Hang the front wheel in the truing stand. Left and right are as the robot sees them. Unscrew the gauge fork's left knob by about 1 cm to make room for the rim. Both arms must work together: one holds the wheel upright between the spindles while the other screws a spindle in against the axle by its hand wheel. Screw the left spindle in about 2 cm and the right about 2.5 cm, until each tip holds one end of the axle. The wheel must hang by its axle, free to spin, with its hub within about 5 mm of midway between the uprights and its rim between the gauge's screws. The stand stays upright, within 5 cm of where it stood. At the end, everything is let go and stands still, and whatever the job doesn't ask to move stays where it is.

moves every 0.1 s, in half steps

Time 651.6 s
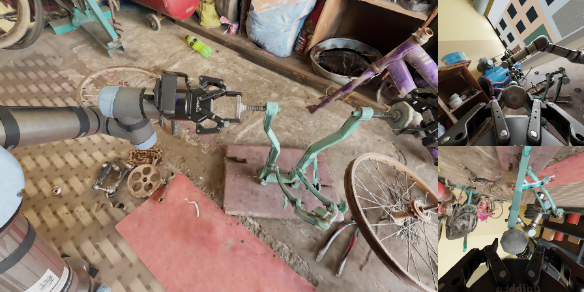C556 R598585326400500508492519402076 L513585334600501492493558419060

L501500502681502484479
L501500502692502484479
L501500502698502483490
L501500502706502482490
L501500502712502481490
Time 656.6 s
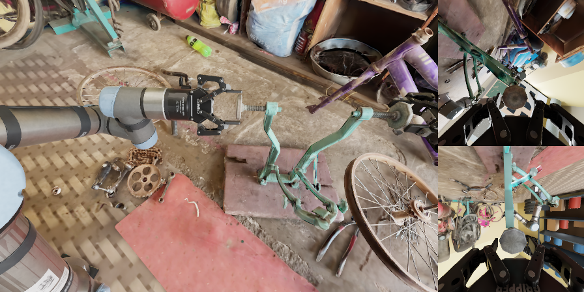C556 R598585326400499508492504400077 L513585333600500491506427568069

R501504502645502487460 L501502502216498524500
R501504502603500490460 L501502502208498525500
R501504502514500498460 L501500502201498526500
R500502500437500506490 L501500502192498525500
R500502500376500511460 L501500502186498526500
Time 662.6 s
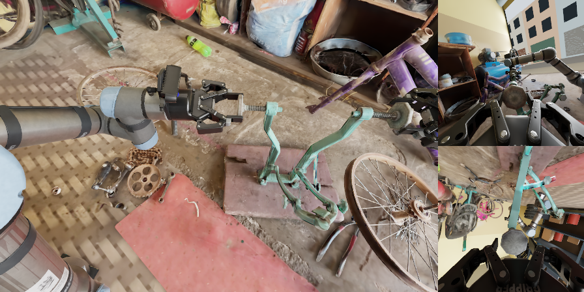C556 R598586326400500508492524403076 L514585334600501492492523403060

R500500500586500493460 L501502502422500506509
R501500497566500495460 L501502502363500512509
R499500498492500501460 L501502502330500515507
R500500500424500507490 L501502502315500516500
R501502502370500511460 L500500500307500517500
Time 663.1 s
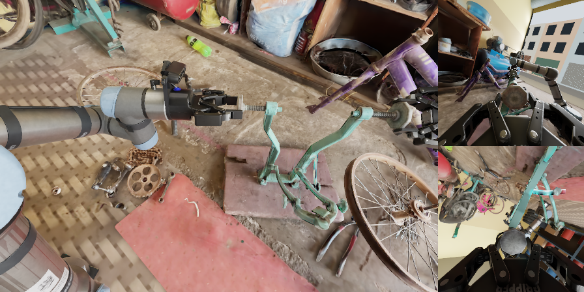C556 R598585326400499508493540408066 L514585334600501492493461408069

R501502502335500513460 L500500500300500517500
R501502502319500516460 L500500500293500516500
R501502502310500515490 L500500500287498517500
R499500503352500512514 L500500500279498518500
R499500503397500508511 L500500500272498519500
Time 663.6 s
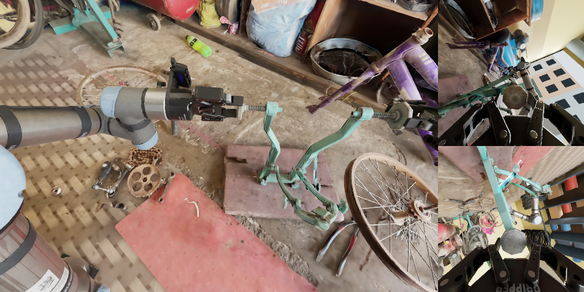C556 R598585326400499508493460409066 L514586334600501491498404471069

R498500501483500501511 L500500500264498520500
R500500500561500495511 L500500500256498521500
R500500500622500490507 L500500500249500520500
R500500500660500487500 L500500500241500522500
R500500500679502485500 L500500500235500522500
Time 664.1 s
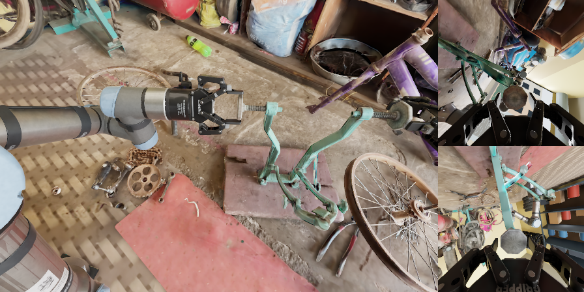C556 R598585326400499508492487401076 L514586334600500492505417556069

R500502500687502484500 L500500500228500523500
R500502500643502488460 L501500502219500522500
R500502500601500491460 L501500502211498524500
R500500500515500500460 L501500502205498524500
R500500500437500506490 L501500502197498526500
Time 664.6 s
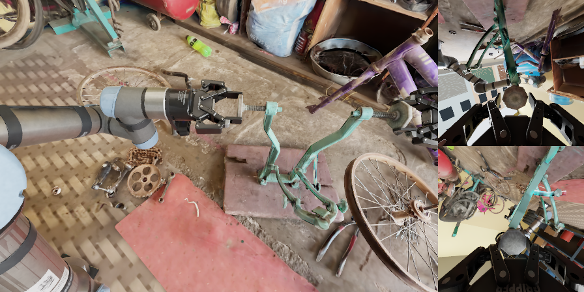C556 R598586326400500508493546411061 L514585333600500492508491599069

R498500501378500510460 L501500502189498527500
R499500503340500513460 L501500502182498526500
R499500503321500515460 L499500503173498527500
R498500501313500516490 L499500503167498528500
R498500501353500514515 L501500502159498529500
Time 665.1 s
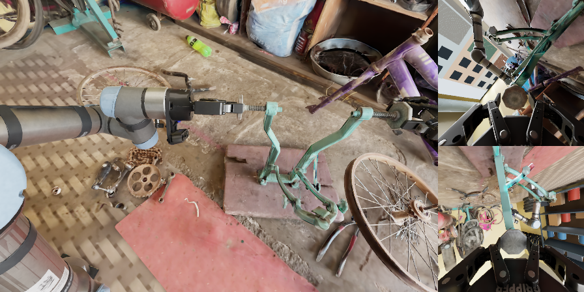C556 R598585326400499508492474404062 L514585333600500492505571570069

R498500501397500510515 L501500502153498530500
R498500501483500501515 L501500502146498528500
R500500500561500495515 L501502502138498530500
R500500500622500490510 L501502502131498530500
R500500500660500487500 L501502502125498531500
